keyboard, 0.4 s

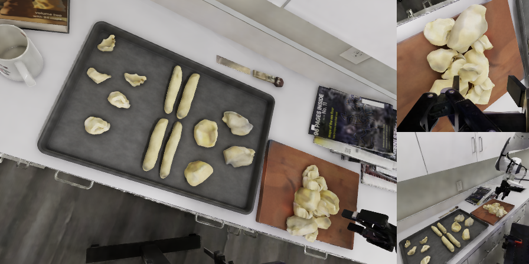R 624 574 -88, -35 90 27, -69 -44 57, 64. Camera 724, 31 93 21, 95 -32 0

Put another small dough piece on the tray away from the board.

> a15 f40 w13 k1 q3 j1 x1
